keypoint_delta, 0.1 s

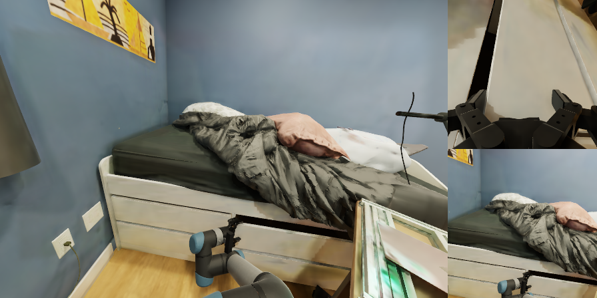R 172 701 591, 80 28 53, -4 91 -42, 85. Camera 1141, 4 35 94, 99 -11 0

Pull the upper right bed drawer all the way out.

R495503461498506500499497502
